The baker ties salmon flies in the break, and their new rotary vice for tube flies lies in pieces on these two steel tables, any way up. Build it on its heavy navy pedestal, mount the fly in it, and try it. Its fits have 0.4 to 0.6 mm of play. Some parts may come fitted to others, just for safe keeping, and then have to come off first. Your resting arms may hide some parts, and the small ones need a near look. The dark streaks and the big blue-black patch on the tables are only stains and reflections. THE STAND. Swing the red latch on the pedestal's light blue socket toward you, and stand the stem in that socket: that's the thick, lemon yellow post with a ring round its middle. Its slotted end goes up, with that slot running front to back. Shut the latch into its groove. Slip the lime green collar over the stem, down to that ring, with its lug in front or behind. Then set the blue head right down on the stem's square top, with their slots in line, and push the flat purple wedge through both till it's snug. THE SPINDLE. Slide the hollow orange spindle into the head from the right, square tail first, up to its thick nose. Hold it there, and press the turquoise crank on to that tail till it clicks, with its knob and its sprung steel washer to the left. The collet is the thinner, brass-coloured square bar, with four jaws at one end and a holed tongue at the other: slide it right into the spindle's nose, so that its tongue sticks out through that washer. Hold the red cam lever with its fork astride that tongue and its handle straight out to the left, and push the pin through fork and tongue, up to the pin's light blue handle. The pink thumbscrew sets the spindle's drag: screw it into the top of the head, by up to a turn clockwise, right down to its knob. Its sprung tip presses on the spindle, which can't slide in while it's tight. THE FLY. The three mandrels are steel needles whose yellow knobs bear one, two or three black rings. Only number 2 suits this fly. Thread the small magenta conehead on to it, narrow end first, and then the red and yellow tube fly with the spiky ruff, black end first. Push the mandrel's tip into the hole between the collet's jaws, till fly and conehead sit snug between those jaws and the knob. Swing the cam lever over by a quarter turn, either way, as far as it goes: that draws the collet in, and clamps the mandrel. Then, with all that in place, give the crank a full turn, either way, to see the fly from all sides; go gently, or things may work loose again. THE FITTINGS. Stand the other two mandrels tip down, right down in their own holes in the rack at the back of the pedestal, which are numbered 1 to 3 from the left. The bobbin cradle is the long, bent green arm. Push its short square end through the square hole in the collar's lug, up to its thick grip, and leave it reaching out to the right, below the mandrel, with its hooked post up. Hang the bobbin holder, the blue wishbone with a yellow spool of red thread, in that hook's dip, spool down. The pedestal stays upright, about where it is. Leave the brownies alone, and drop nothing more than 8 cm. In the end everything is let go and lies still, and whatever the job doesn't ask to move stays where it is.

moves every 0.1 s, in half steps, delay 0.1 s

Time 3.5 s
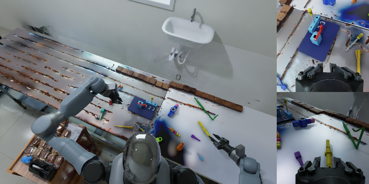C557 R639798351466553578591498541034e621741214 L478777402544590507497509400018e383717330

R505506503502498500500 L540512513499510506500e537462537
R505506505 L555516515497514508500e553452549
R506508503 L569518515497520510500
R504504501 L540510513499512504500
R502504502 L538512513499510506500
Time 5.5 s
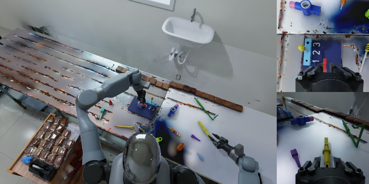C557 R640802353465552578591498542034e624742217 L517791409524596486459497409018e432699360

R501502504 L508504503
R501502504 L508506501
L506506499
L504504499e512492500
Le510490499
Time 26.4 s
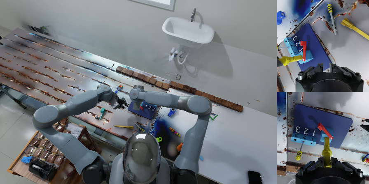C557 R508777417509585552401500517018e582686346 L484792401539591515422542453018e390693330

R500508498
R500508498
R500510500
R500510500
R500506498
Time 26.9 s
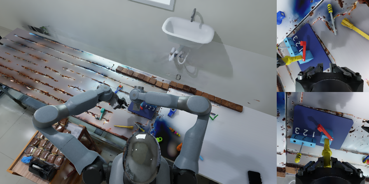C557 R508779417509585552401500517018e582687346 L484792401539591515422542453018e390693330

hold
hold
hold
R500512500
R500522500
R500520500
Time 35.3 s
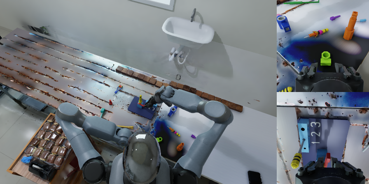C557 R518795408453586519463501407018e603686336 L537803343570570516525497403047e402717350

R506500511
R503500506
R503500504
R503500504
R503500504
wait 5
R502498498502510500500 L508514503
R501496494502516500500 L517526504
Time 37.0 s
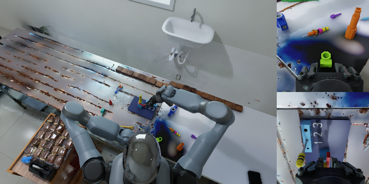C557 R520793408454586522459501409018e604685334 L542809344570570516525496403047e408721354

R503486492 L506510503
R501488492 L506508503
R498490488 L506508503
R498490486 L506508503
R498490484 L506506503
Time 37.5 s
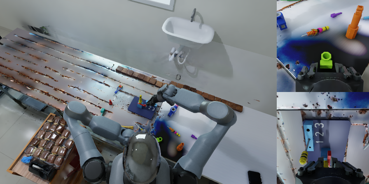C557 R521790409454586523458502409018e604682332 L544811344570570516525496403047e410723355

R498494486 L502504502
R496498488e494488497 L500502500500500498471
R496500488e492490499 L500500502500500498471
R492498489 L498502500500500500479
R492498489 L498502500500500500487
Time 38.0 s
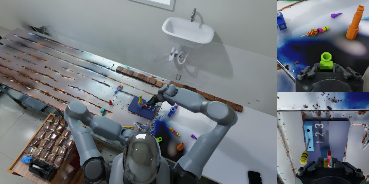C557 R522789408454586523458501409018e603680331 L544812344570569516525496403032e411724356

R492500489 L498502500500500500487
R495500491 L500500500500500500487
R495500495
R497498496
hold
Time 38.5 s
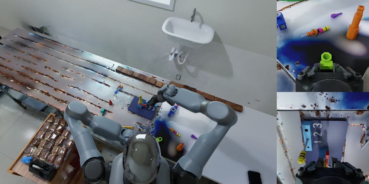C557 R521789407453586521459500409018e604680331 L544812345570569516525496403032e411724356

hold
hold
hold
R515502490503516506540
R530504482503532510540
R538510470501536510531
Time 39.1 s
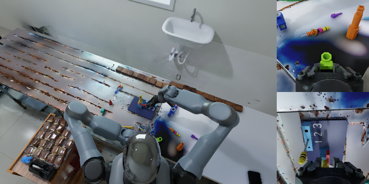C557 R523789407453584527452501413037e606681329 L544812345570569516525496403032e410723355

R534508469501536510512
R534508469501536510500 L498472500
R534508469501536508500 L498444500
R534508471499538508500 L501442508
R534506471497538506500 L499462510502498498490
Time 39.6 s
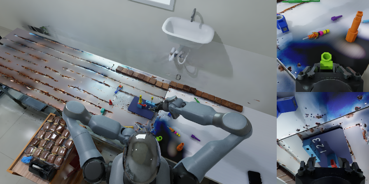C557 R532790401459580543425497434058e619684318 L544806345570570516526496404032e409720354

R535506475495538505500 L486466530502490500490
R535506479495538505500 L478454547502484500490
R520504487496522503500 L487466536502488500490
R519504489496518503500 L485472536502488500490
R527502494496526503500 L476470548502484500490
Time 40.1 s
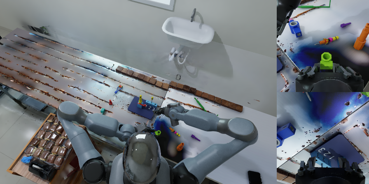C557 R540792396470581551408490461058e624686312 L540798353568570522536495407032e404715350

R525502494496524501500 L479466551504484499490
R525504494494524501500 L479468549502484500490
R530504498492528501500 L475466556502482500490
R524502499492522501500 L477468554504484499490
R525500503492522501500 L477468554502484500490
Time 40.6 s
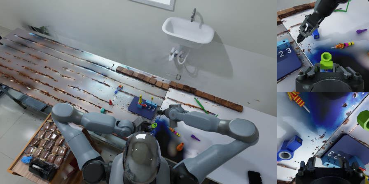C557 R546793395480584551402487483058e624685312 L533790366563570533550496413032e399712346

R531500506490528499500 L474466558502480500490
R527500506492524499500 L477466556504482499490
R528500510492522499500 L479466551502484498490
R534502511488528500500 L474464560502480498490e494472487
R528500514492524499500 L477466556502482500490e499470490
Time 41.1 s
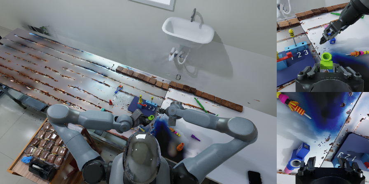C557 R552794395490588546401486505058e622684313 L528784377558570542562496421032e396709343

R528502514490522499500 L477466554502484502490
R534506511484526500500 L474464558502482500490
R530502516488522500500 L477466554504484499490
R531502520488520500500e494506515 L477468554502482500490
R535504517484524500500e491508519 L476464558502480500490
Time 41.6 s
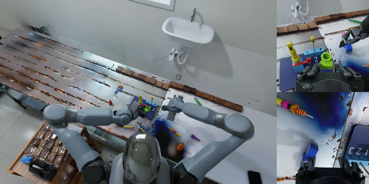C557 R559794398498593537404487526058e619683317 L521777390550570550573496432032e396704341

R531502520486522502500 L479464553504484499490
R531502520484520500500 L477466554502484500490
R535504519480522501500 L474464558502480500490
R531502522486518500500 L477464554504482499490
R531502520488516500500 L482470545502486500490e508476497
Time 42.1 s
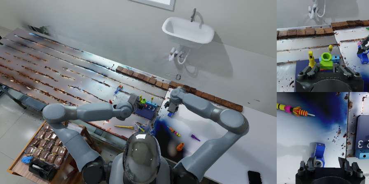C557 R565795401502598521411492545058e616684322 L515770403541570558583497444032e397701341

R526504513486514502500 L484476543502488500490e508478499
R526504515486514502500 L483476541504488499490
R522504513490512499500 L486484530502490500490
R518502512492508499500 L491484525500492500490
R511502507496504501500 L494488517
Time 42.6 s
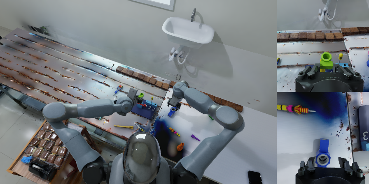C557 R570796404502599510416496555058e613685326 L511766412535570562588497453032e398697341

R511506507496506501500 L497494510
R511510505494506501500 L497500506502498500490
R513512506494506499500 L497502508
R513510506494504499500 L497504508
R513508504494504501500 L497502508
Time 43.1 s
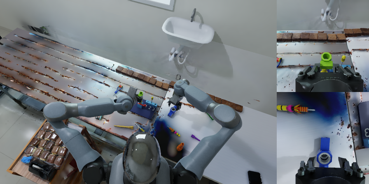C557 R572798405501600505419498558058e611687329 L510766414534570563589497455032e399697342

R513508504496506501500 L499502506502498500490
R511510505496504499500 L499502506
R508508503496502499500 L499502506
R508504501 L501500504
R506502501 L501496504
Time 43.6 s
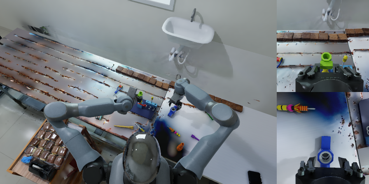C557 R574799406501600502420500560058e610688331 L509767415533570563590497456032e399698342

R504502499 L500496502
R506502499 L500496502
R504502499
R504502499
hold
hold
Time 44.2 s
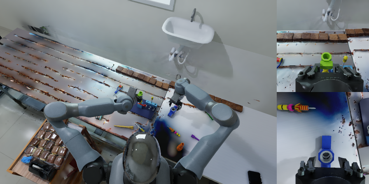C557 R574799406501600501420500560058e610689331 L509767415533570563590497456032e399698342

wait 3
L500506500498498500490
L502512498
L502516498
L500516498
L500514498
L502514498
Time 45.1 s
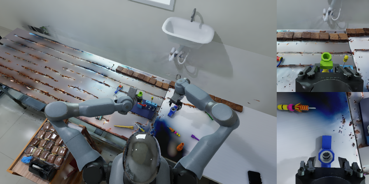C557 R574799406501600501420500560058e610689331 L509769415533570564590497457032e399698343

L502514498
L501514496
L501514496
L502514498
L502510498
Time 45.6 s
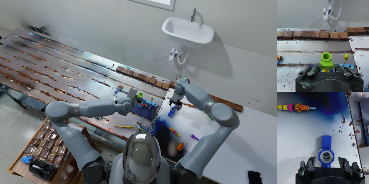C557 R574799406501600501420500560058e610689331 L509771415533570564590497457032e400699343

L502506498
hold
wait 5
L500514500
L500526500
L500530498
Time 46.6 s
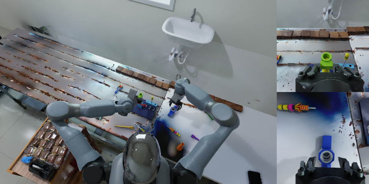C557 R574799406501600501420500560058e610689331 L509774415533570564590497457032e400700344

L500516498
L502508500
L502506500
L502508500
L500508502
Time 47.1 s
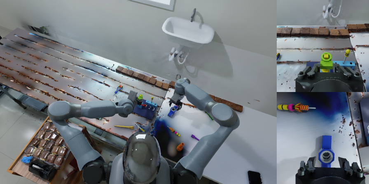C557 R574799406501600501420500560058e610689331 L509777415533570563590497456032e400702345

L500504500
L500502498
L498498498
hold
L496500501
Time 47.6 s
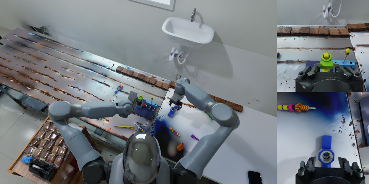C557 R574799406501600501420500560058e610689331 L510778415533570563590497456032e400702345

L496500503
L496500503
L497498505
L499498504
L501498504
hold
L502500500
L500500500
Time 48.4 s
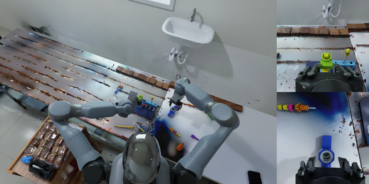C557 R574799406501600501420500560058e610689331 L510778415533570563590497456032e400702345

L498502500
L498504500
L498506500
L498504500
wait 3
L498510500
L500522500
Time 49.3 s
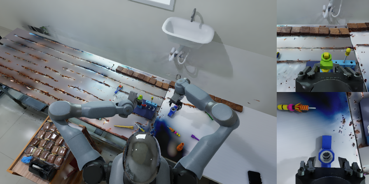C557 R574799406501600501420500560058e610689331 L509779415533570563590497456032e401703345

L500530498
L500528498
L500518498
L502516498
L502514500
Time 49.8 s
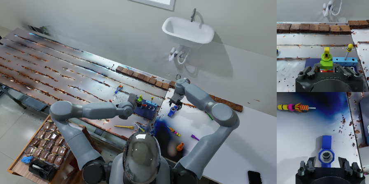C557 R574799406501600501420500560058e610689331 L509785415533570564590497457032e401705346

L500516498
L500512500
L500508500
L502508500
L502508502
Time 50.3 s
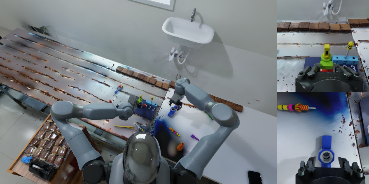C557 R574799406501600501420500560058e610689331 L509787415533570563590497456032e401706347

L500510502
L500510502
L500506502
hold
hold
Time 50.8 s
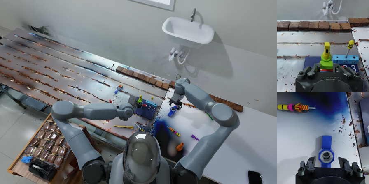C557 R574799406501600501420500560058e610689331 L509789415533570563590497456032e402707347

hold
L500502500500500500514
L500502500500500500512
R500512500 L494486485500500500510
R500520500 L489470475
R500524498 L488464471
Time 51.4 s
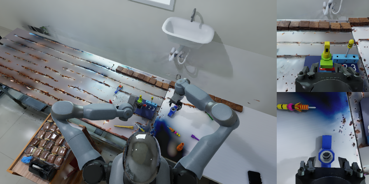C557 R575801406501600501420500560058e610689331 L509788414533570563590497457043e401706347

R500518500 L493472477
R498520500 L496486486
R498520500 L499494494
R498520500
R498516500
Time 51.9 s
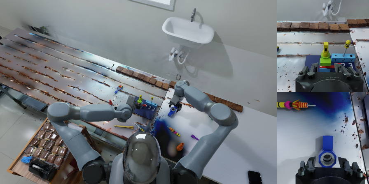C557 R575806406501600501420500561058e610691332 L508784410533570563590497456043e398704344

R498512500
R498510500
R496510501
R496512501
R498510502
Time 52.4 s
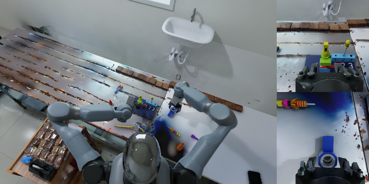C557 R575808406501600501420500561058e610693333 L507783410533570563590497456043e398704344

R498506502500502500472
R498502502500502500472
R496500501500500500479
R498500500500498500487
R498500500500498500487
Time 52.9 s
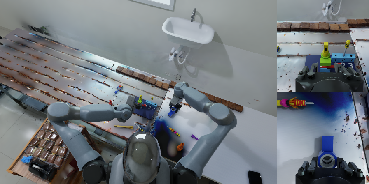C557 R575809406501600501421500561044e610693333 L507783410533570563590497456043e398704344

R498500500500500500487
R498500500
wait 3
R498470500 L496500499
R496440501502498502490 L492500497
R497446506 L494500499
R485454510512490502490 L494502497
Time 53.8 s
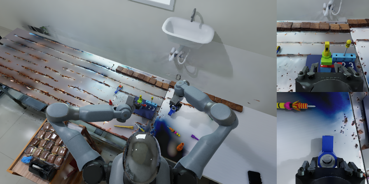C557 R574802407501600502420499561044e611690331 L506783410533570563590497457043e397704343

R475456510519484503490 L493500495
R462446517527478508490 L491502495
R460448520531476508490 L491500495
R460454516531474508490 L489502495
R456456514529474508490 L491500495
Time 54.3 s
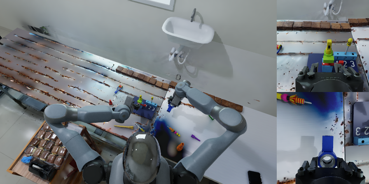C557 R568792410495597522412485545044e617686323 L504783409533570563590497457043e395705341

R458458514529474508490 L491500495
R456456516530474510490e537516461 L491500495
R458456516530476510490 L489502495
R458458516531476508490 L489502495
R458458514531476508490 L491500495
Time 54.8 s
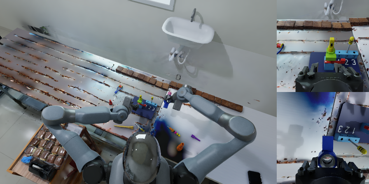C557 R559782414481587545406470518044e625689314 L501783407533570563590497457043e393705339

R456456514529474508490 L491500495
R456458514529474508490 L491500493
R456458514532476510490 L489502493
R457462510530476510490 L491500495
R457464508529476508490 L491502495
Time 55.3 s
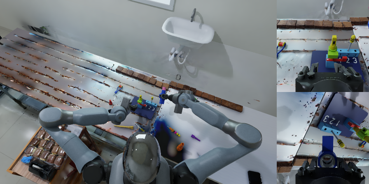C557 R548772418464571561408463487044e631694307 L499783406533570563590497457043e390706336

R455464510531476508490 L491500495
R454464506529476508490 L489502495
R454466504529476508490 L491500495
R454464506531476508490 L491500495
R454470502529476508490 L491500495
